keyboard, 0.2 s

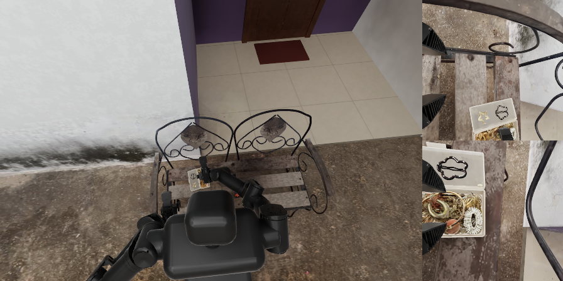R -92 1435 436, -20 94 27, 96 14 23, 39. L -262 1275 222, -8 84 53, 99 3 11, 52. Camera 1477, -2 89 45, 100 2 0

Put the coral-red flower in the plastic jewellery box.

R> d26 r34 s13
